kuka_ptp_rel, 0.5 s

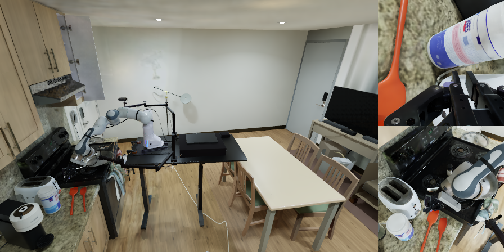R joints -1 78 46 -84 22 181 28, 652 488 174, 26 73 -63, 66 33 67, 15. Camera -328 1776 1212, -6 -91 -40, -100 6 0

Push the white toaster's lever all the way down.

PTP_REL {A1 3.01, A2 0.27, A3 -2.19, A4 4.88, A5 -4.23, A6 1.56, A7 -4.51}
GRIP(4.5)
